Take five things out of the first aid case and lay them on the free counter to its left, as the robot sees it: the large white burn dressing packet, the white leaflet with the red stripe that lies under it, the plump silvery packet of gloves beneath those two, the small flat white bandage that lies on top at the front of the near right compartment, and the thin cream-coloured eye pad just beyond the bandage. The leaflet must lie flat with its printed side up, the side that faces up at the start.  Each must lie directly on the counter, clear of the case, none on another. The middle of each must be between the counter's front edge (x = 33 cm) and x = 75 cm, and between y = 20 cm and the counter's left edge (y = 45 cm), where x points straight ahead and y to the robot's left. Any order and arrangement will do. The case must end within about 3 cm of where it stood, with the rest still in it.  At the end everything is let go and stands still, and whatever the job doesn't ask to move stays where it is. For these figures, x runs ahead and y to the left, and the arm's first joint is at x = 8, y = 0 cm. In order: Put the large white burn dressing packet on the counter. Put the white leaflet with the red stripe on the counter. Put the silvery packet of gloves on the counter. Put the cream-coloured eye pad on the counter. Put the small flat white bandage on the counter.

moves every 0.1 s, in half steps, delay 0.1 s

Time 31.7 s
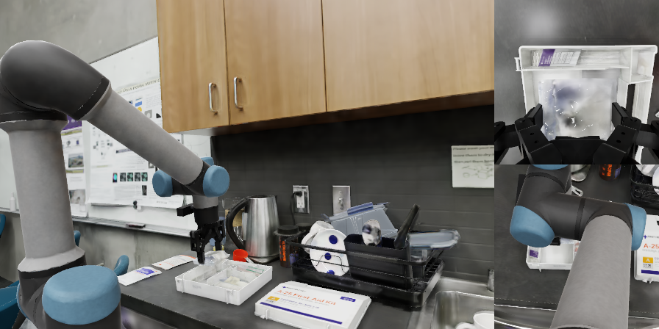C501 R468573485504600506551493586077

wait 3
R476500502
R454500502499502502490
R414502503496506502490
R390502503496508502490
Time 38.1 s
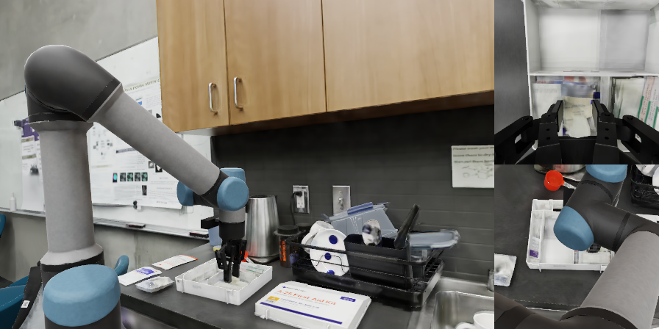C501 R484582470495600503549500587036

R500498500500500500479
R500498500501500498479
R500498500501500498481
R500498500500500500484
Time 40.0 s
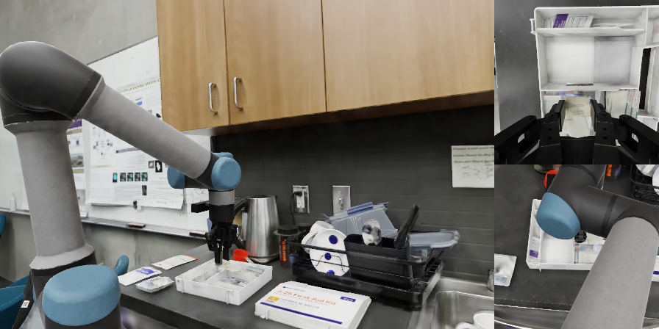C501 R475571476498600501551500586031

R386500590495506490490
R386500590495506490490
R385500592493508489490
R386508590492508490490
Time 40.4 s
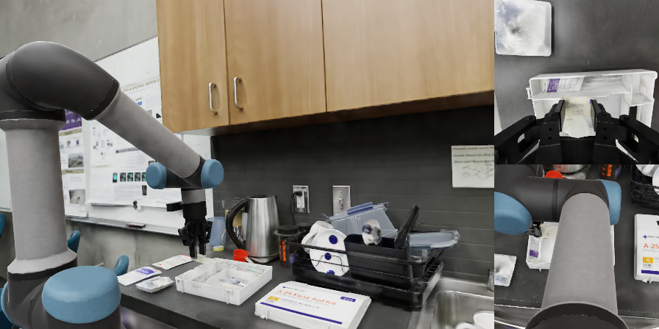C501 R455570492504600497555500583031

R387518588492508490490
R409550569495504492490
R430574553497504493490
R462588528
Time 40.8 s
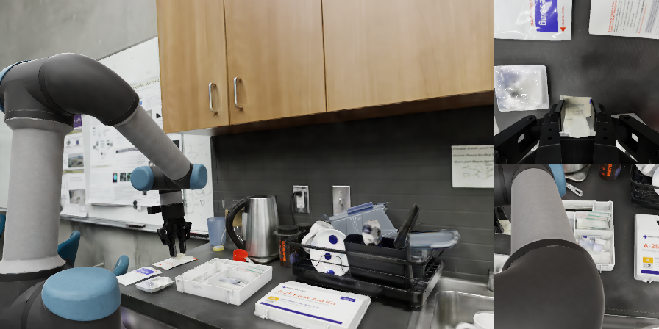C501 R437576507510599493559500581031

R479584515
R492560502
R494540499
R495516497498500499514
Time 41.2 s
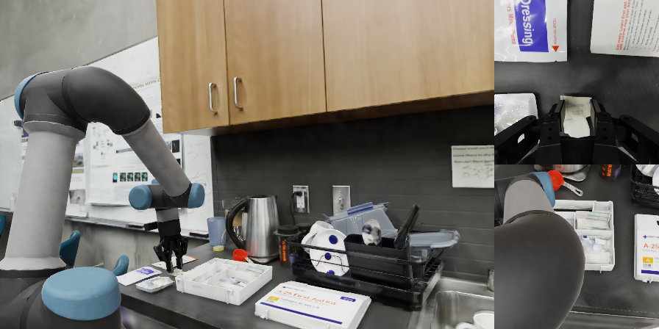C501 R434588510511599493560499580031

R497510498498500499509
R497504498500500500509
R496504500
R496504500
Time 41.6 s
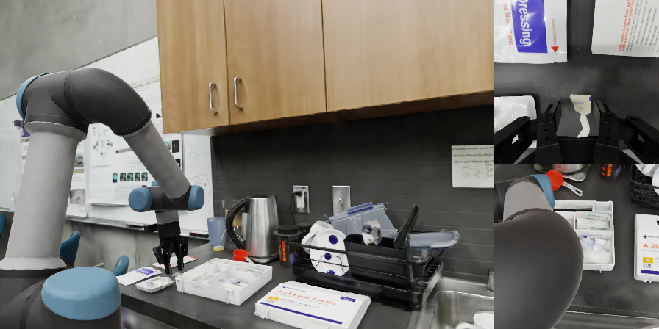C501 R433590510511599493560499580040

hold
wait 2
R499474497
R501448498
R519412484499498502500
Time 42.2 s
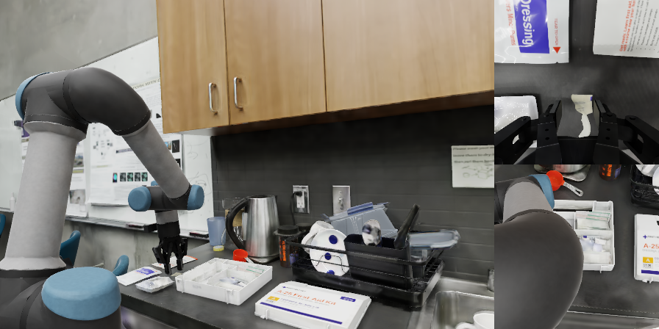C501 R433588510511599492560499580040

R537398471
R570416440502496504500
R590448421506496506500
R608480407505494508500
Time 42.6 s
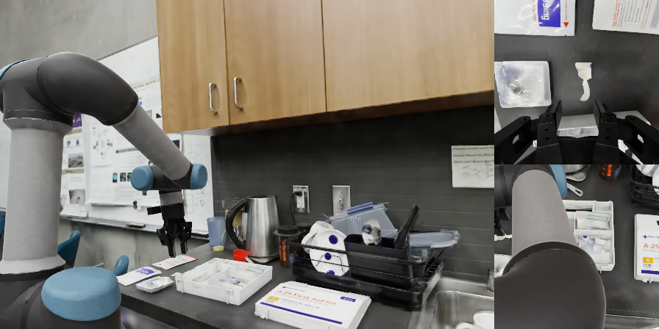C501 R441573502510599493558500581040

R611492406505494508500
R612500405503494507500
R612500402506496506500
R612500402503496507500
